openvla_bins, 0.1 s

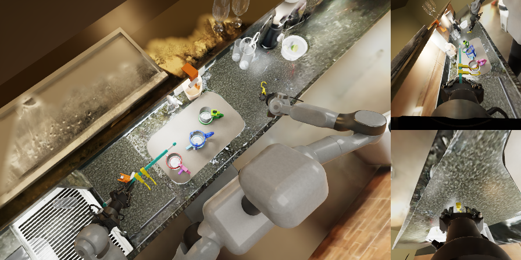R 424 -215 1357, 7 -33 94, -99 -12 4, 43. L -273 223 959, 23 -50 84, 58 76 29, 12. Camera 1272, 0 -29 -96

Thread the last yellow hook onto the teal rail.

128 127 130 128 128 128 124 128 128 128 128 128 128 0
